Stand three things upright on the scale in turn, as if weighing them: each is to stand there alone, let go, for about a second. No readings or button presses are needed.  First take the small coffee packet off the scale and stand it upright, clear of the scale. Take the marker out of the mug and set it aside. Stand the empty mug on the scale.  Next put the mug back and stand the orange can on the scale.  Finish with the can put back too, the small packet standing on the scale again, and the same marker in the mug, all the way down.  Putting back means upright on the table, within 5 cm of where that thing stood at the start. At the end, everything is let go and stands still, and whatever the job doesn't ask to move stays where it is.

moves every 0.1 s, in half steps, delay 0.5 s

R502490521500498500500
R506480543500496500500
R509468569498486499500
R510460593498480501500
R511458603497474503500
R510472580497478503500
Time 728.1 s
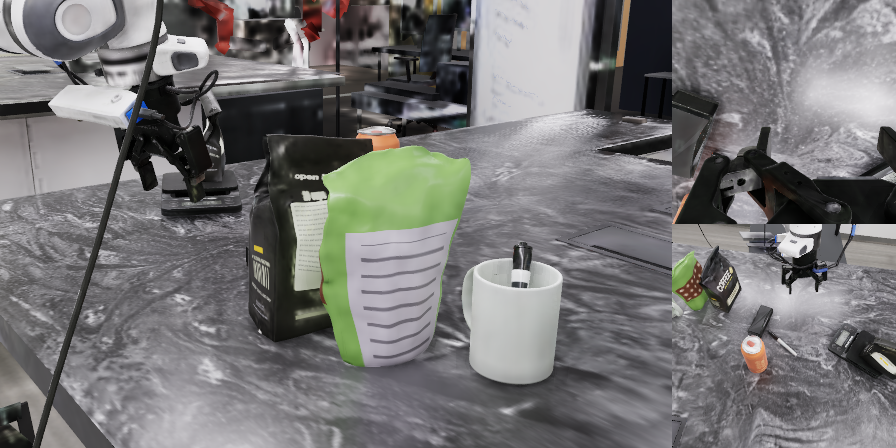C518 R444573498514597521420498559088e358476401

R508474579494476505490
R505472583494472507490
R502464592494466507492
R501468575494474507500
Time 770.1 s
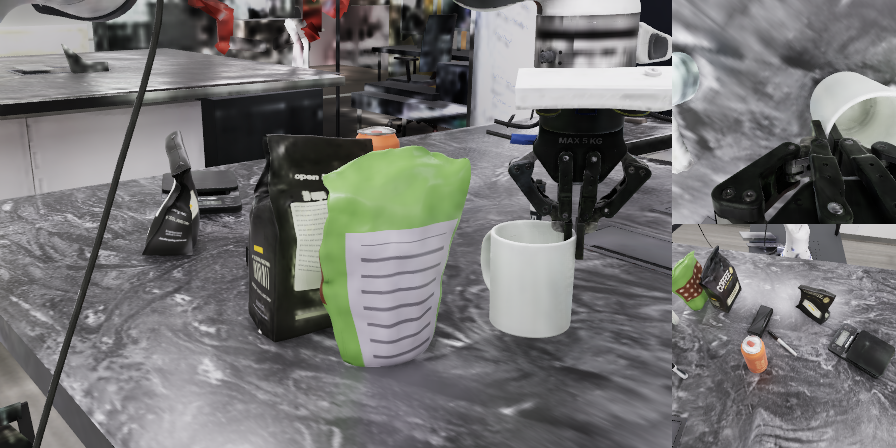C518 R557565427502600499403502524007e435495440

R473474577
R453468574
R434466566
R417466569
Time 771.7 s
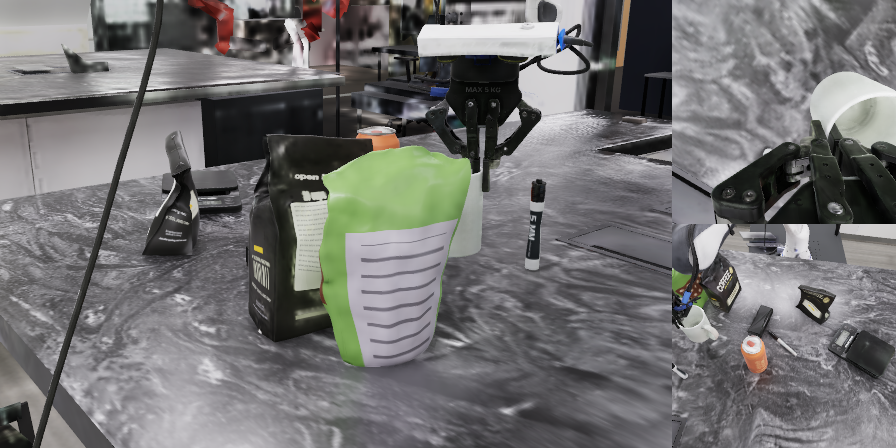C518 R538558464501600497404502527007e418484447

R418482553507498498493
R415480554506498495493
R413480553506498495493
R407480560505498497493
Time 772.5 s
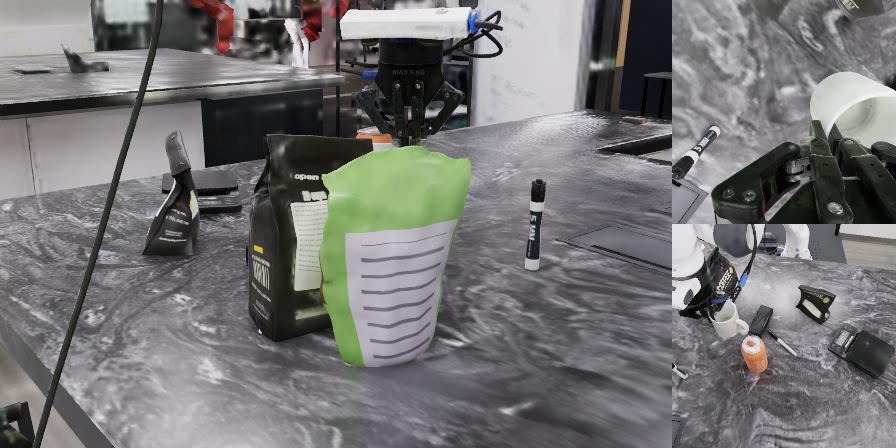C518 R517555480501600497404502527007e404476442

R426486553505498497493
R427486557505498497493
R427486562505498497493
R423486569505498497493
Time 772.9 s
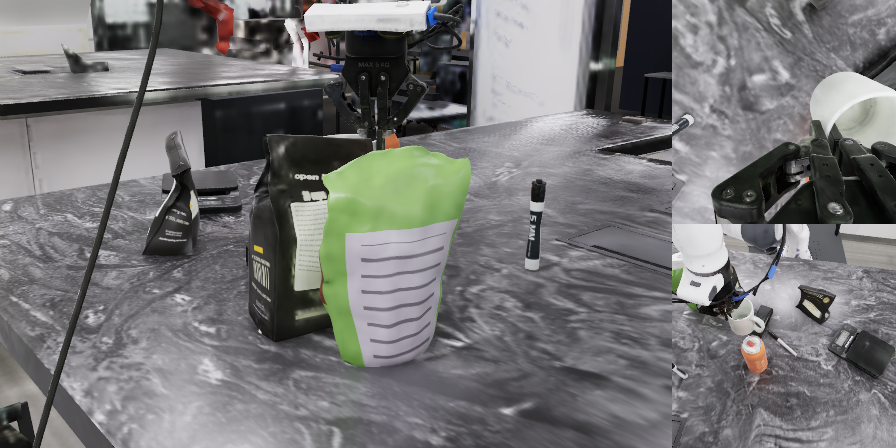C518 R508554487501600497404502526007e398473439

R434486560505498497493
R436486562505496497493
R436488567505498497493
R432488574
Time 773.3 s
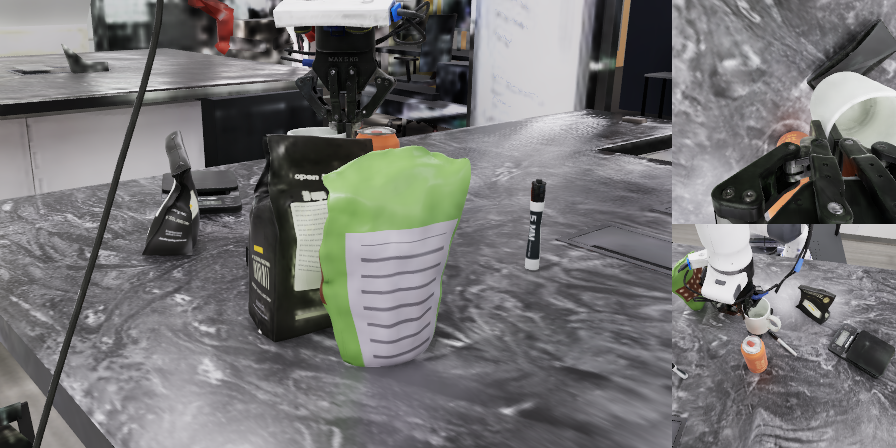C518 R500553495501600497404502526007e395472437

R442490562
R443490566
R443492571
R441492580
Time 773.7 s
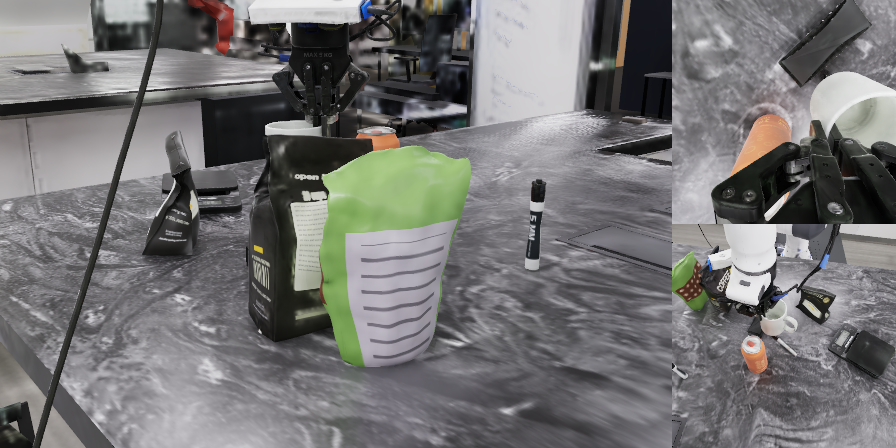C518 R492553504501600498403502526007e393472438

R452492569505496497493
R452494576
R456496579
R454498591
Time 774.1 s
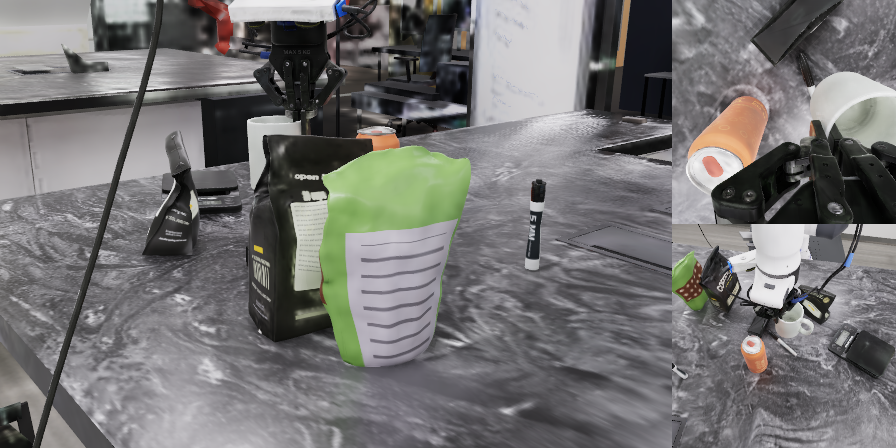C518 R484553515501600498403502526007e392472439

R462498578
R460498584
R459500588504498501493
R453500596
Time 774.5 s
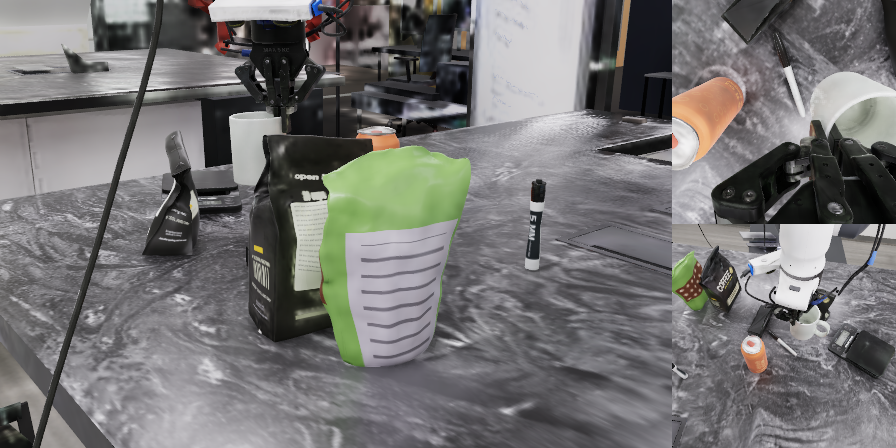C518 R477553524502600499403502525007e391472441

R461498582
R456498585505498504493
R453498586505498506493
R452498586505498506493
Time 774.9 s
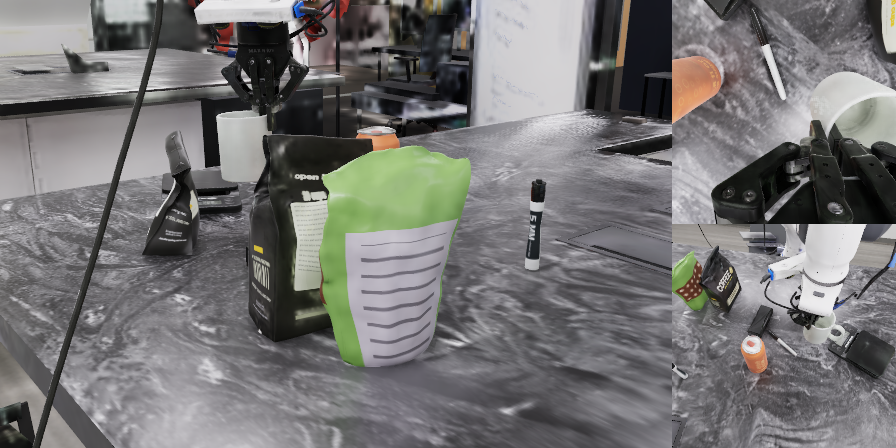C518 R472554533503600498403503524007e392473444

R445498592505498506493
R439500594505498506493
R448498578503500505493
R446498578503500505493
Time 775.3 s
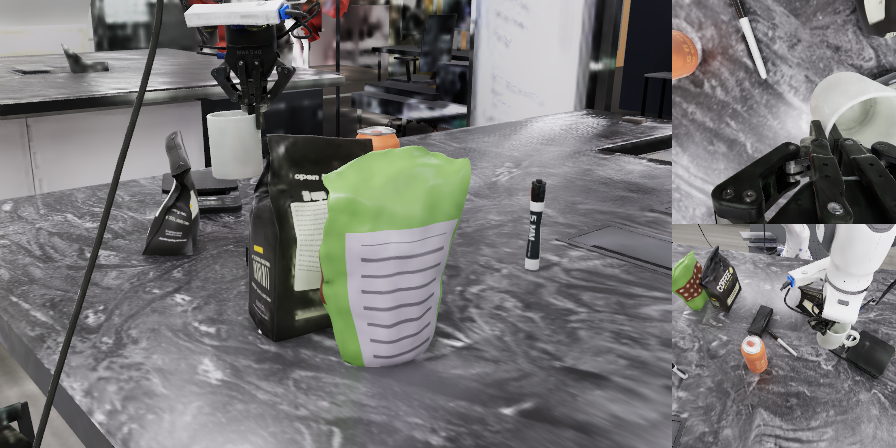C518 R467556544503600498403504523007e393475450

R446498576502500507493
R455494560502500507493
R453498559502498507493
R455498553502498507493
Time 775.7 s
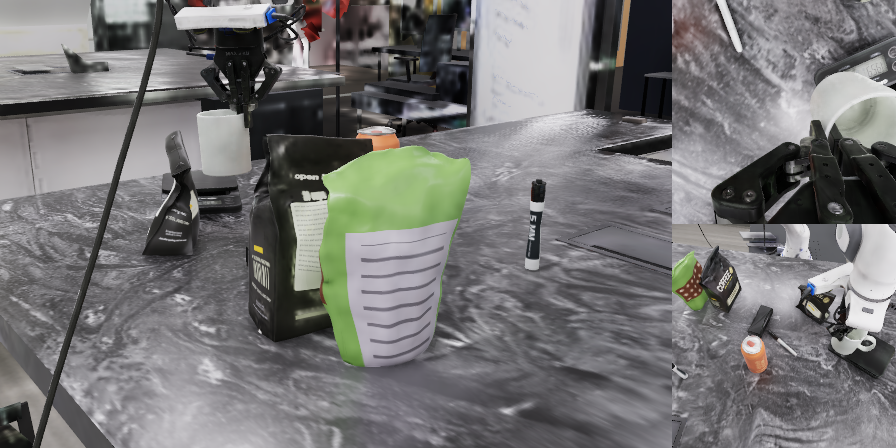C518 R460557555503600499403504522007e393477455

R456498550502498509493
R461504541502498509493
R465510533500500508493
R470512524500500506493
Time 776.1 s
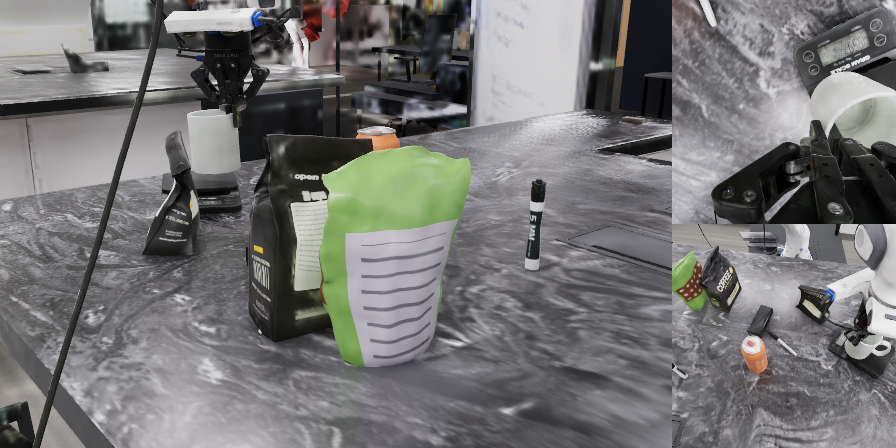C518 R456558562504600500403504522007e394478459

R472510523500500506493
R475504520502500507493
R478502518503500505493
R480502517505500506493
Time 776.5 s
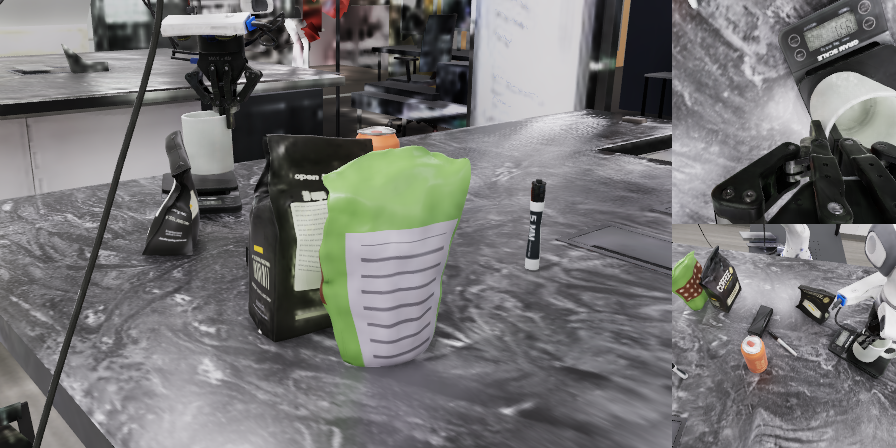C518 R453561568503600499402503521007e394480462

R480506517505500506493
R480506517505500506493
R480502517505500504493
R480500517505498504493
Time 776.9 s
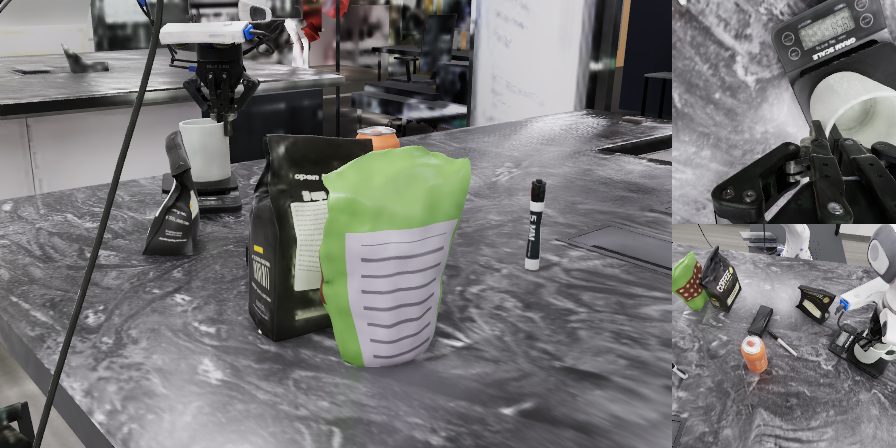C518 R452564568502600498402502521007e394481464

R480500517505498504493
R480500517505500504493
R481500515505500504493
R481500513505500504493
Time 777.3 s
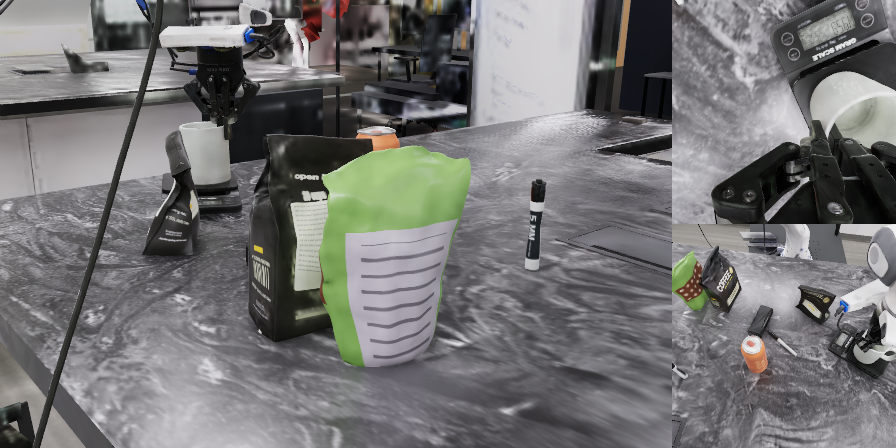C518 R452565568502600498402502521007e395481464

R487498509
R493498502
hold
R501498496
R501498496
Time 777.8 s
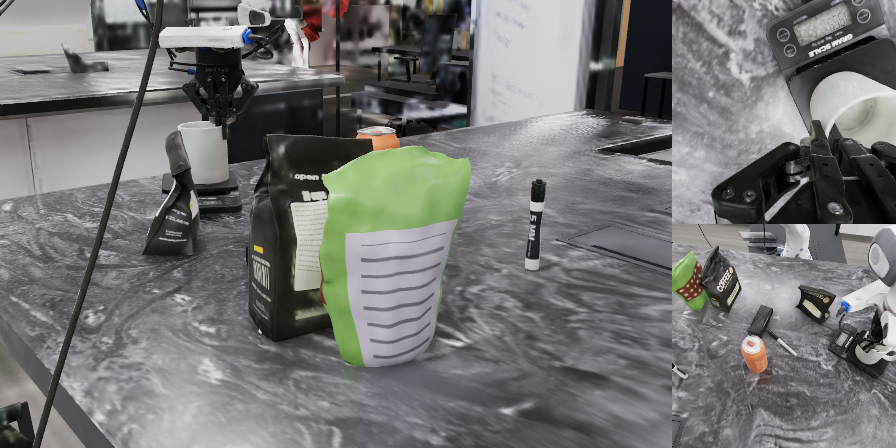C518 R450565570501600500402501521007e394481465

R502498494
R502496494
R502496494
R502496494
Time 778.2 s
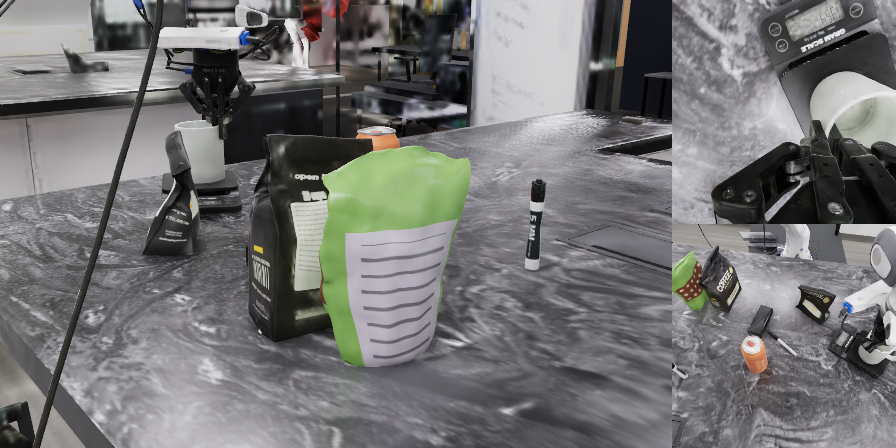C518 R449565571500600500402500521007e394481465

R502496494
R501496496
R499498496
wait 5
R499500502500498500529
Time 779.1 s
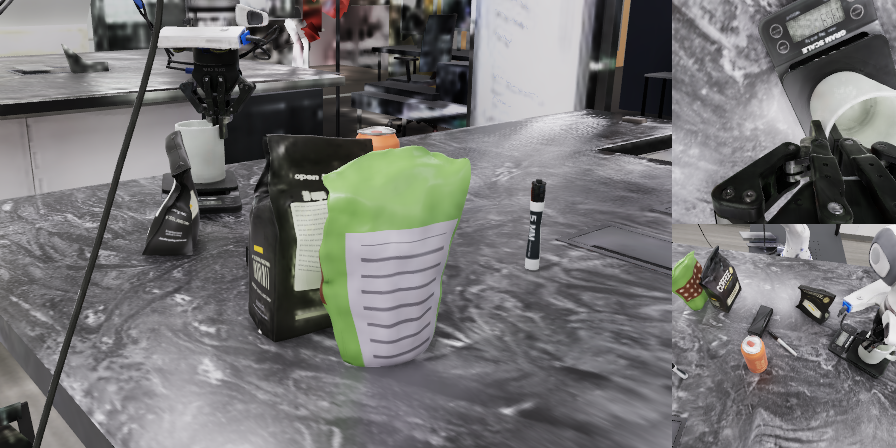C518 R449565570500600500402500521007e394481464

R499500502500498500529
R499500502500498500529
R499502502498498501521
R500508500498498501512
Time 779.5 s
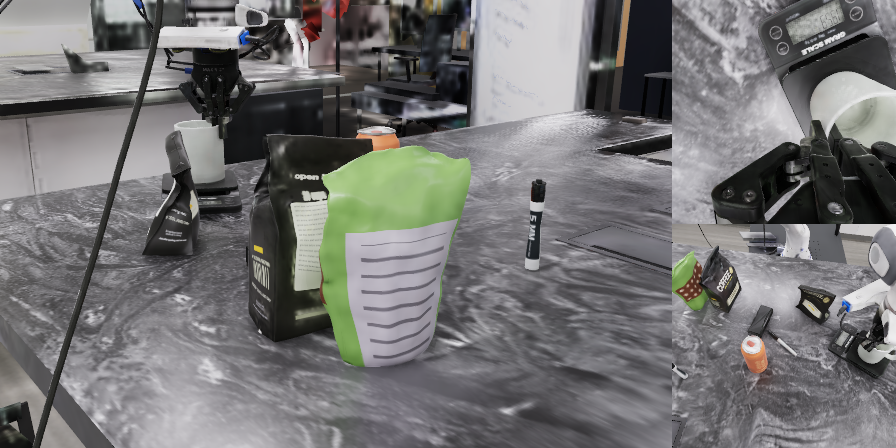C518 R449565570500600500402500521007e394481464

R500508500
R500510500
R500510500
R500508500
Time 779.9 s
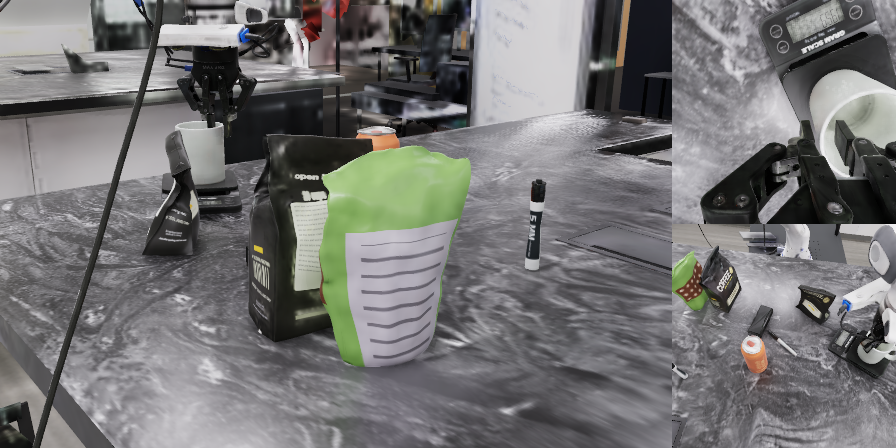C518 R449563570500600501402500521033e394481464

R500506500
hold
hold
R499496502
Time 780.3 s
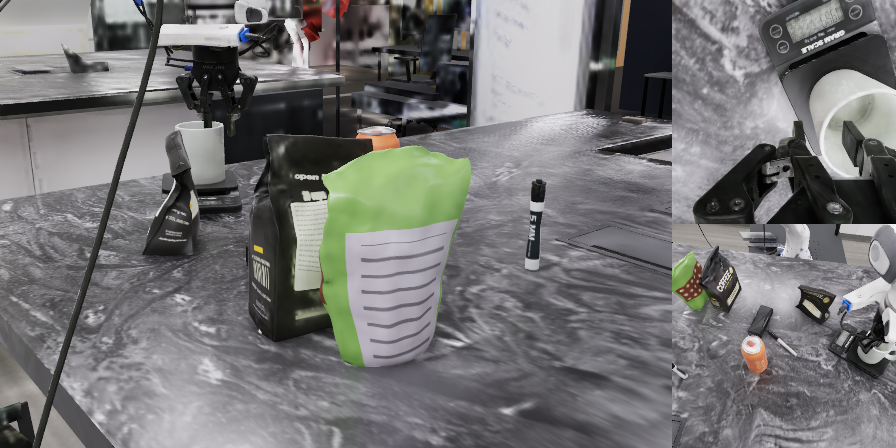C518 R449564570500600501402500521037e394481464

R499494502
R499496502
R501496502
hold
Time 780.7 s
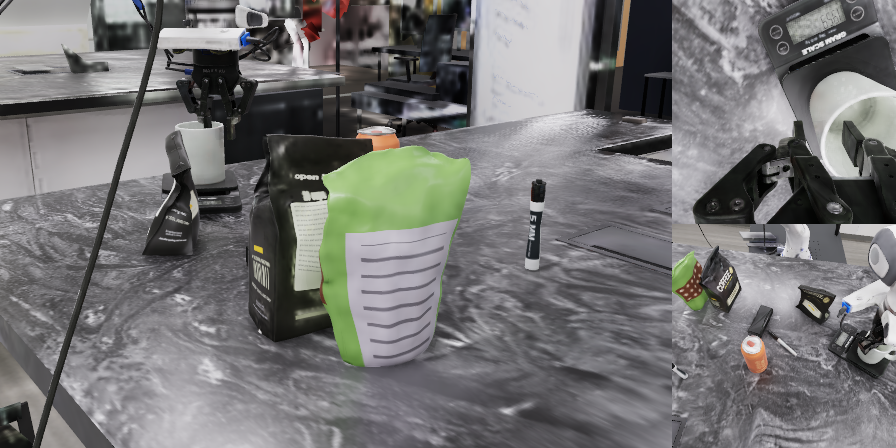C518 R449565570500600500402500521037e394481464

hold
hold
hold
hold
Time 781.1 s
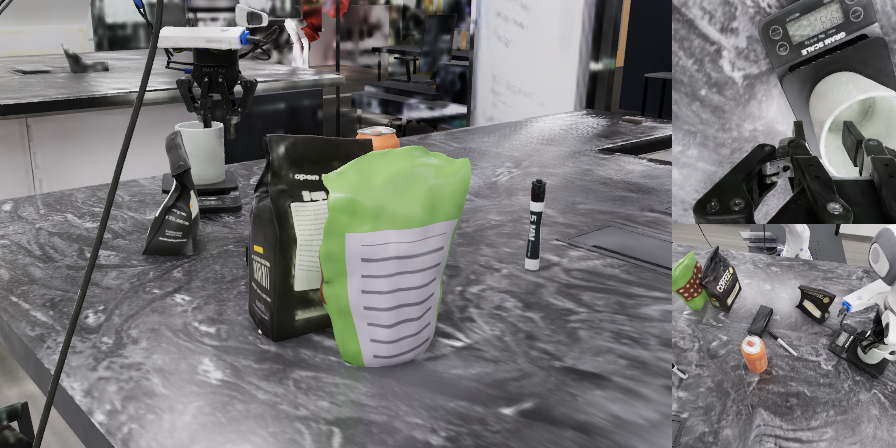C518 R449565570500600500402500521037e394481464

hold
hold
hold
R500500500500500500464
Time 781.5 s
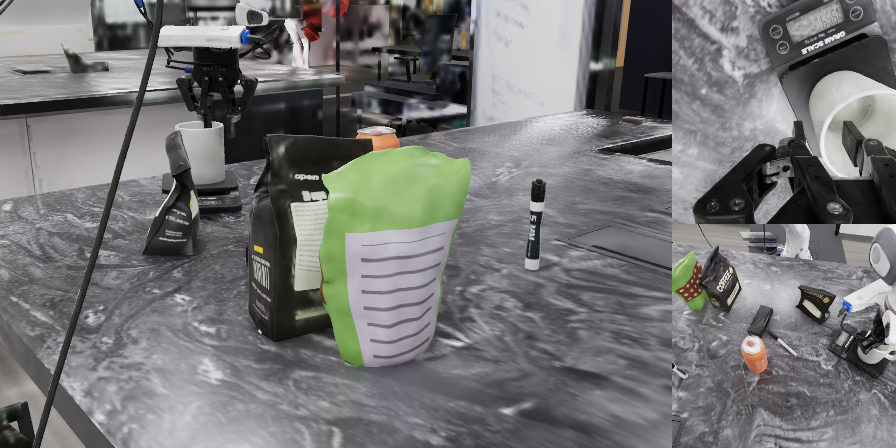C518 R449564570500600500402500521037e394481464

R501500498500500500464
R501500498500500500466
R501500498500500500475
R501500498500500500484
R498500499500500500493
R500500500500500500493
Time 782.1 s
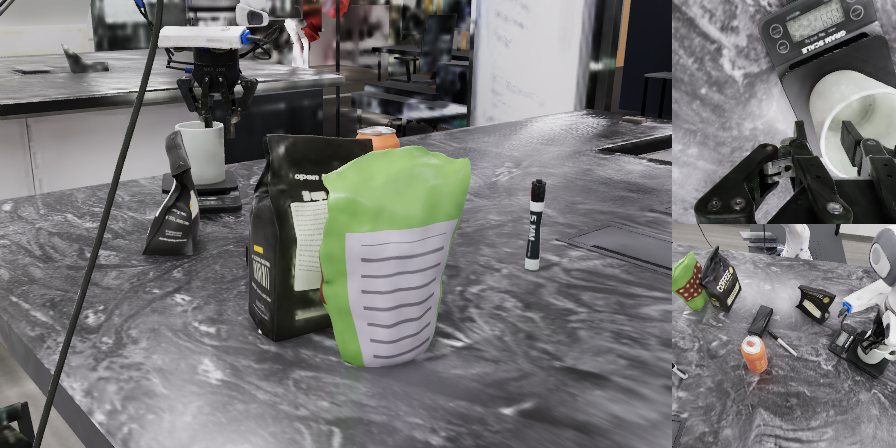C518 R449565570500600500402500521025e394481465

R500500500500500500493
R504476495
R508452488500502500493
R523448465501504498493
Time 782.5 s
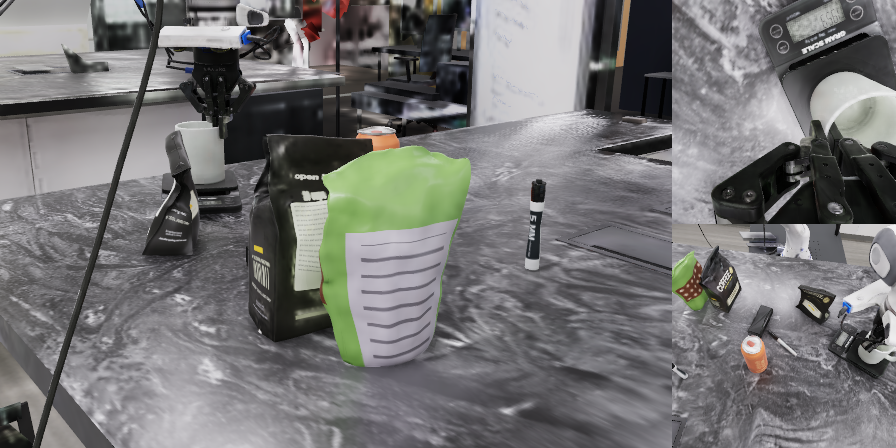C518 R449565570500600500402500521007e394481465

R539448445502506499493
R550456423503506497493
R543466427
R540474420
R538480415
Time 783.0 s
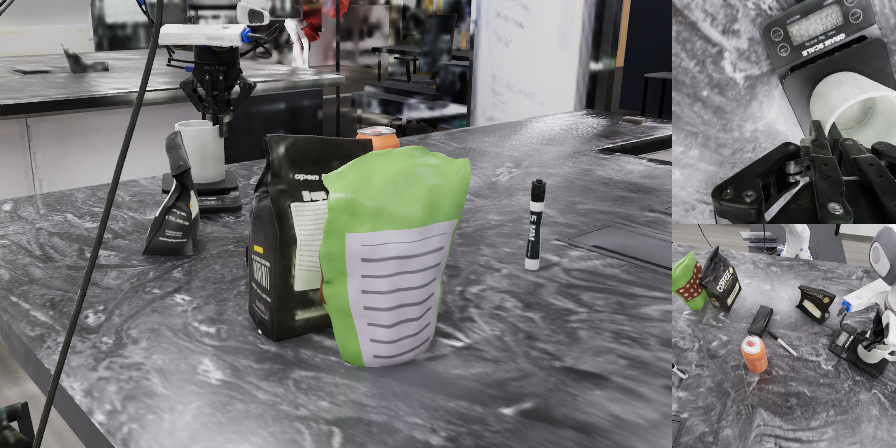C518 R451562569499600499402499522007e395481463

R540482408503502497493
R534484420
R537484419504502495493
R539484420504502495493
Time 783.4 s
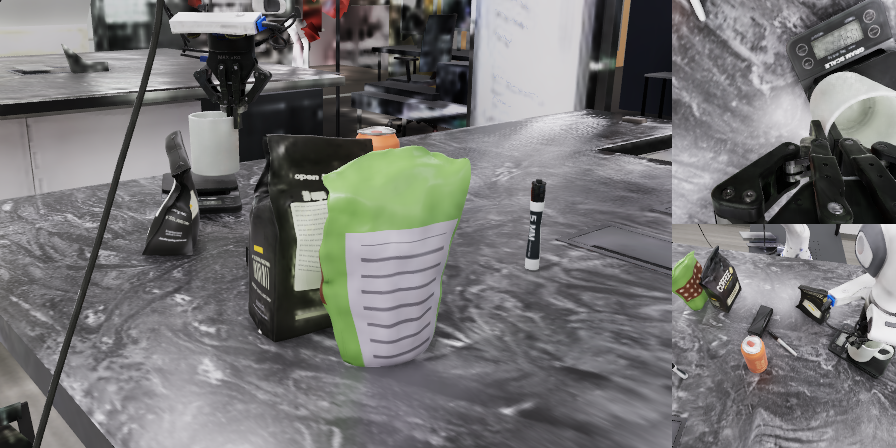C518 R458559561499600500403499524007e395479460

R545484413506502493493
R539484426506500493493
R540484422506500493493
R540484420506500493493
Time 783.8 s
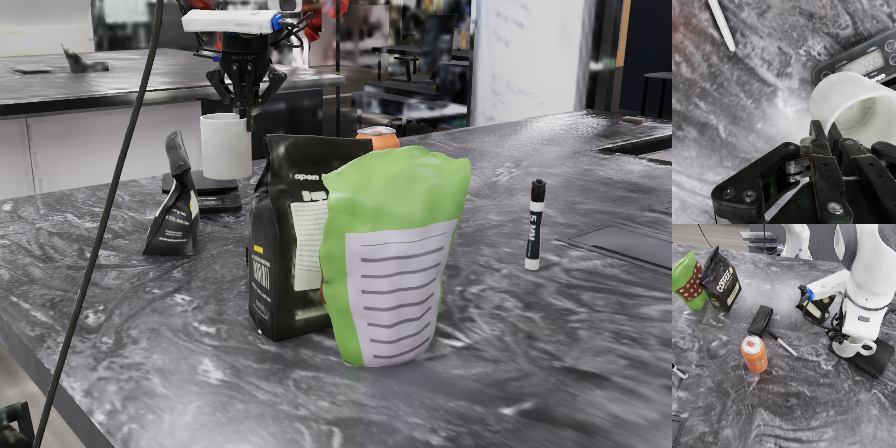C518 R465558549498600499403499526007e395477454

R544484415505502491493
R538486428505500491493
R539486424505500491493
R540486422505500491493
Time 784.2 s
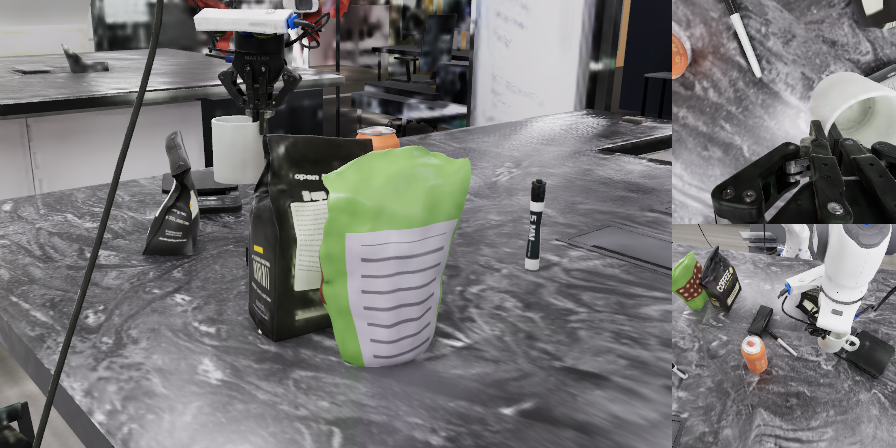C518 R471557540498600499404498527007e395475450

R545486413505500491493
R537486425505500491493
R540486422505500491493
R540486420503500490493
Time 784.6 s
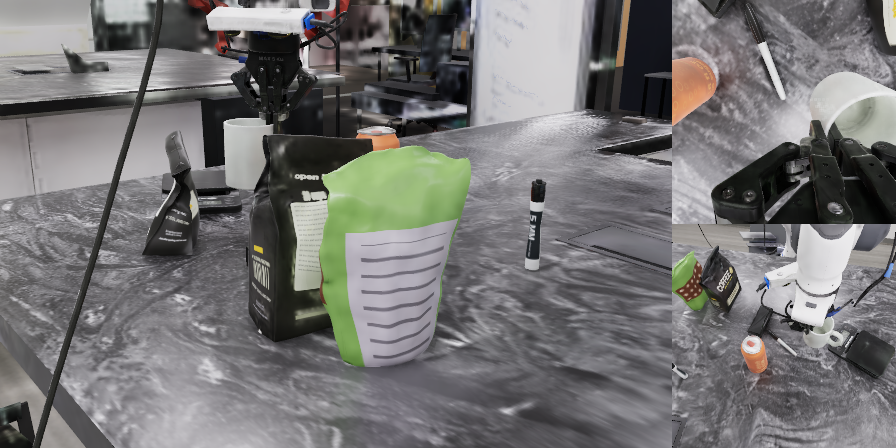C518 R477557529497600499404498528007e394474445

R545486413503500490493
R539488426503500490493
R541488425503502490493
R546488424503502490493
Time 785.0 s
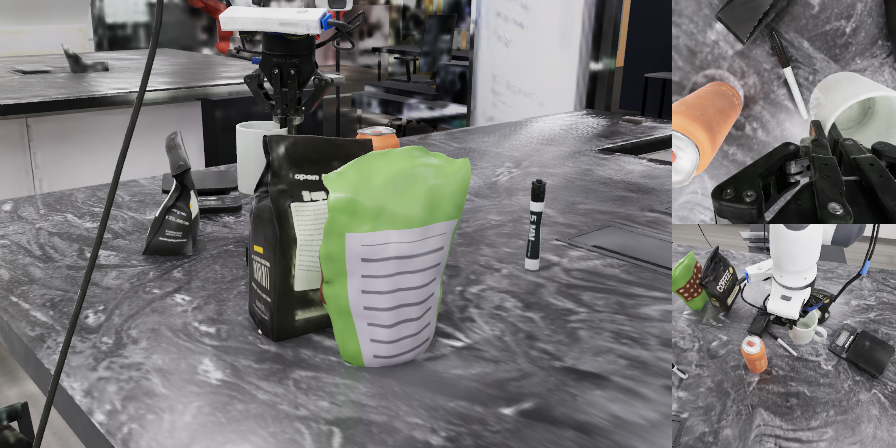C518 R483556519497600500404497529007e394473441

R552488417503502490493
R543490432503500490493
R548490431503500490493
R553490432503500490493
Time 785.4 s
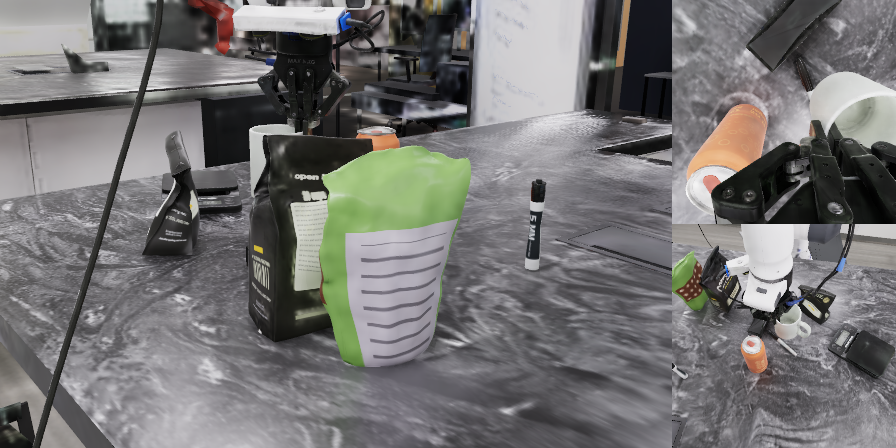C518 R489555508497600500405498530007e394472438

R562490426503502490493
R556490439502502492493
R563492442502502492493
R572492446502502492493
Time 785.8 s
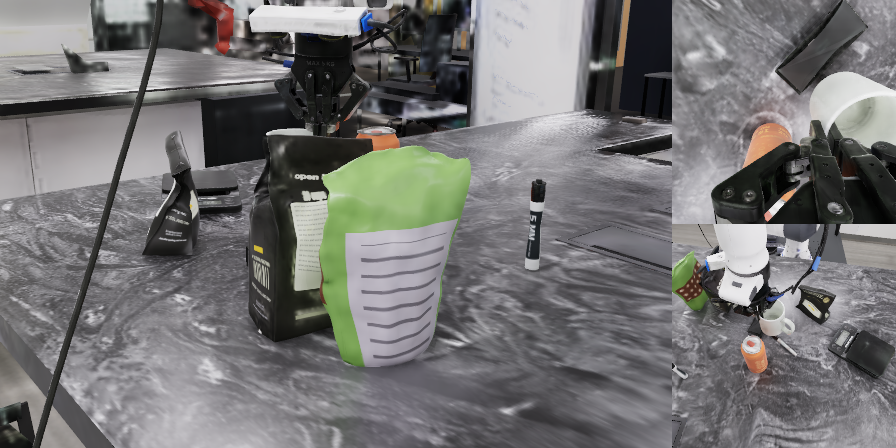C518 R495555498498600500405498532007e394472436

R585494446502504492493
R577494458502504492493
R581496459502504492493
R587498461502504492493
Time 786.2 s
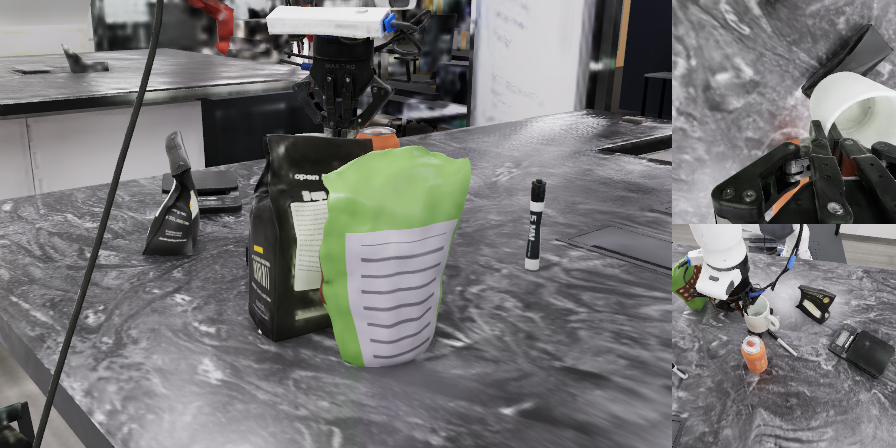C518 R503555486498600501406498533007e396472436

R594498457502504492493
R584496464502504492493
R587498461502506492493
R589498462502506492493
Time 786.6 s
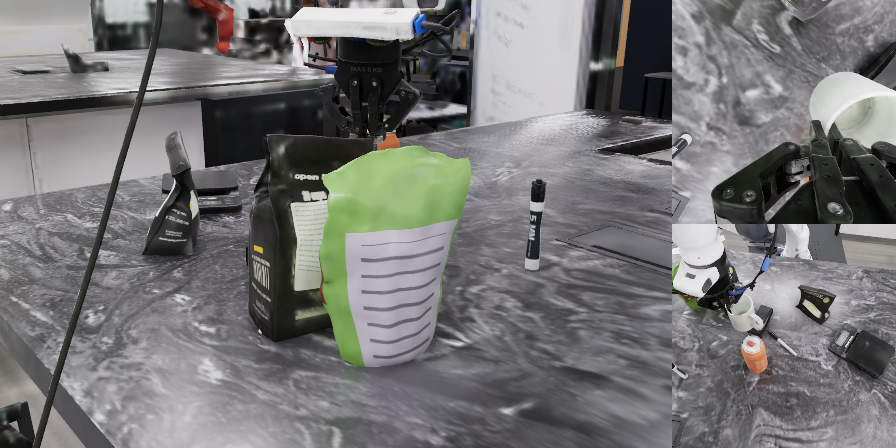C518 R510555479499600500406499535007e399473437

R597498456502506492493
R584496462500504492493
R585498459500504494493
R586500455500506494493
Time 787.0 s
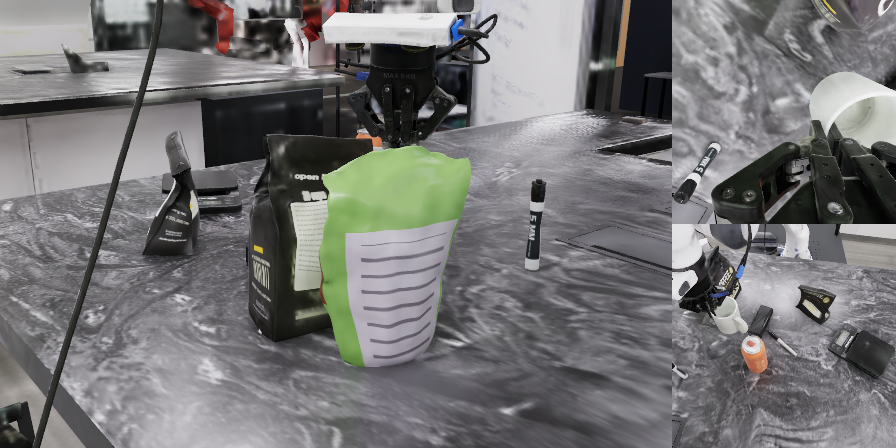C518 R520557472500600501407500537007e405476439

R592500450500506494493
R578498454499506496493
R577498450499504496493
R576498448499504498493
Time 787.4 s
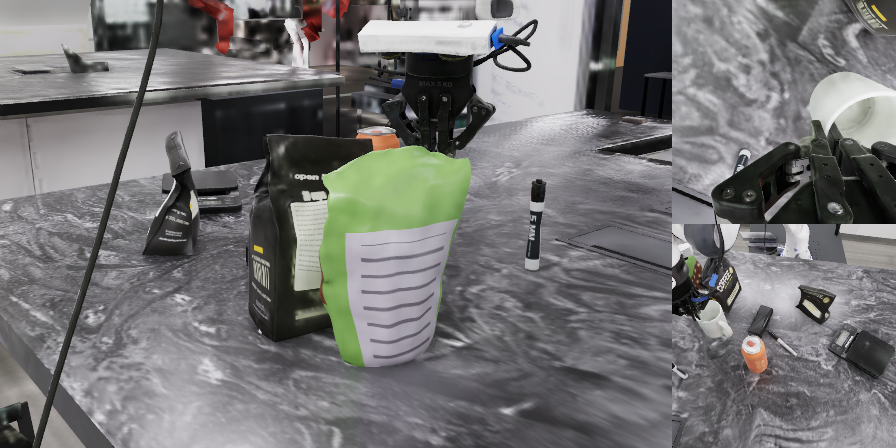C518 R531558465502600501408501540007e412479442

R580496440499506498493
R568494447
R568496441
R565496436499504498493
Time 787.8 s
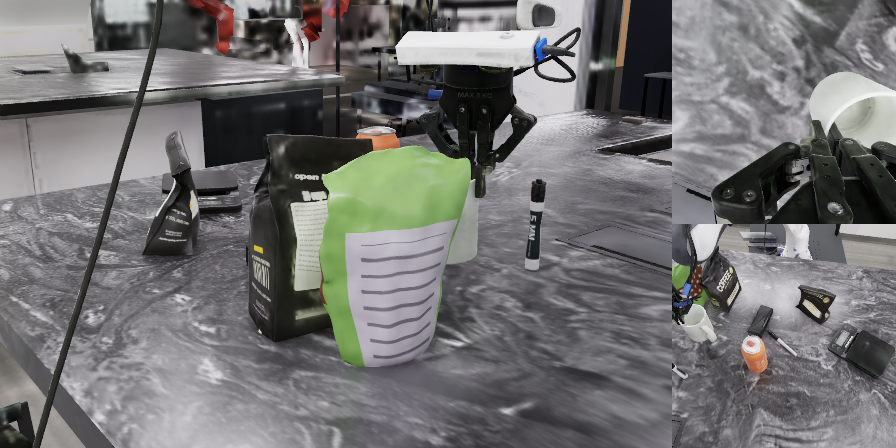C518 R540560458503600501409502542007e419483443

R567496428499506496493
R557492442
R550494436
R544492430499504498493
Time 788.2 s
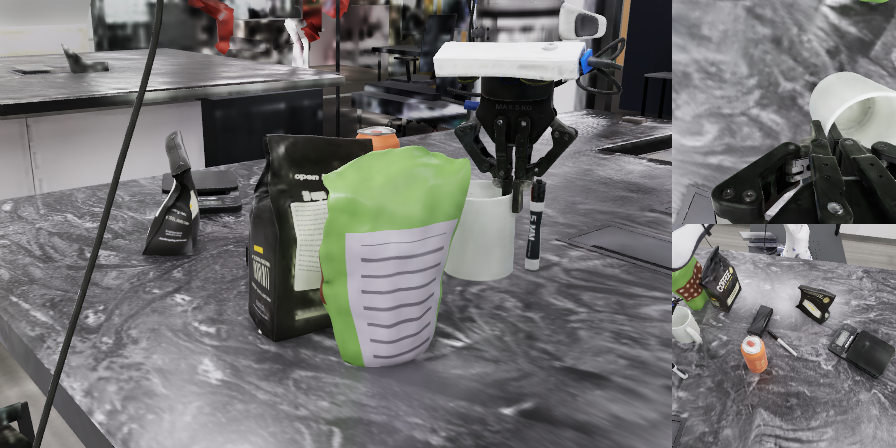C518 R549562450503600501410502544007e427488443

R538492428
R525490416498506499493
R510490409
R505488428
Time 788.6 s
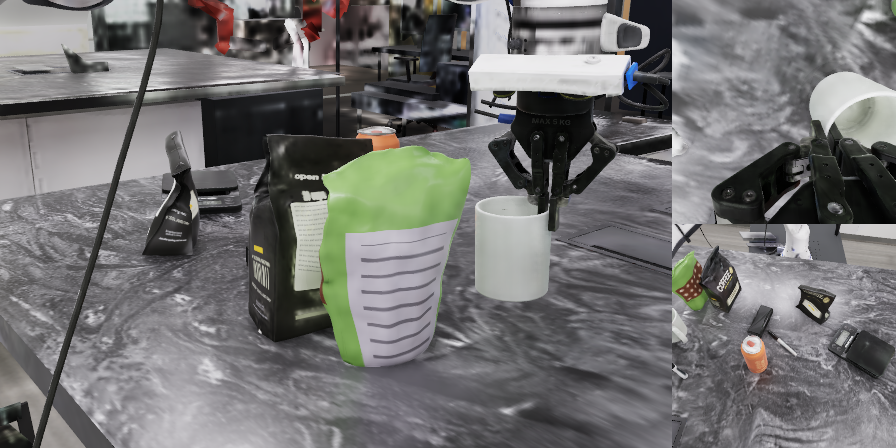C518 R556564440503600501411502546007e433493441

R487486431500504500493
R471486435500506500493
R472486452
R461486455
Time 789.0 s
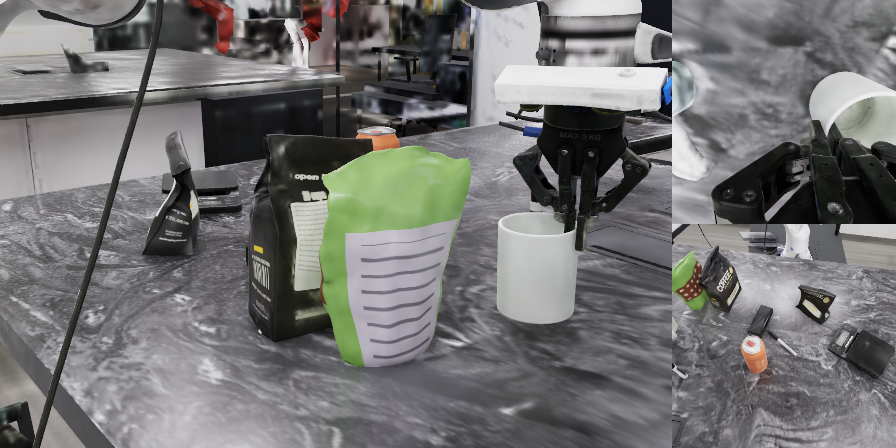C518 R559566426502600501413502548007e437496437

R457484462501502498493
R456484466
R461490470499502498493
R468498476
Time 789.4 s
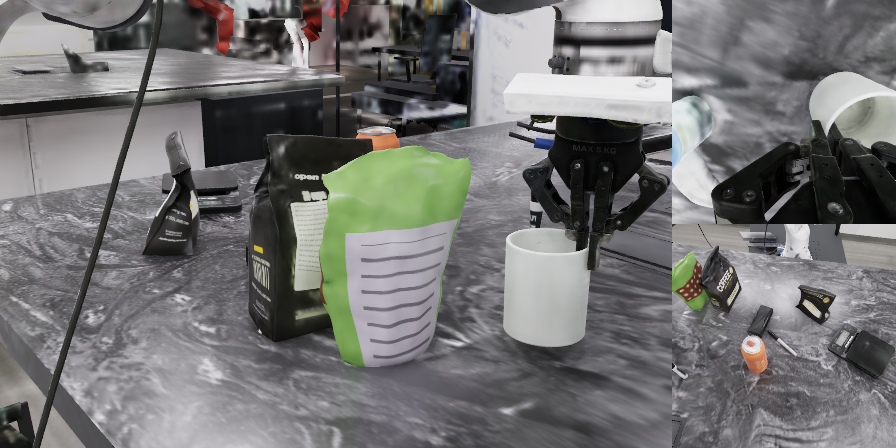C518 R558567418501600500413501550007e437496435

R475502480497502497493
R480504482497502497493
R486498483495502494493
R491496487496502493493
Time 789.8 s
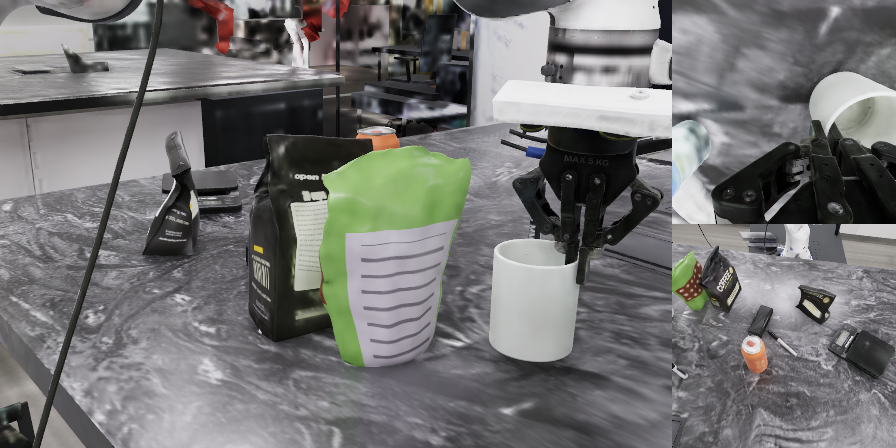C518 R552568413498600502414498551007e435494434

R493494488496500493493
R493496489496500493493
R492500491495500494493
R494500492495500494493
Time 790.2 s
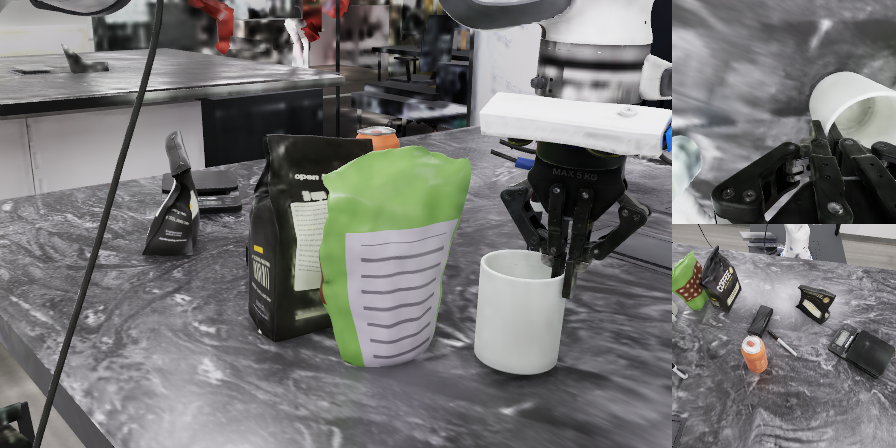C518 R550571412497600502415496552007e434493433

R494500492495500494493
R494500492495500494493
R494500492495500494493
R494500492495500494493
